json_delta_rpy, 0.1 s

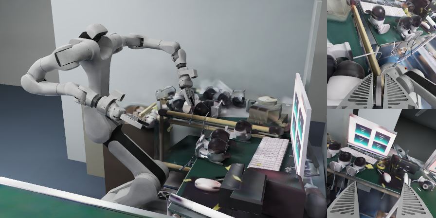R 369 -256 198, 94 0 -35, 12 -94 32, 119. L 422 380 105, 40 -44 -80, -42 -87 26, 28. Camera 963 -1603 815, -32 88 -34, 94 35 0

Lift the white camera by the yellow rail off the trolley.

{"left": {"grip": 0.23}}
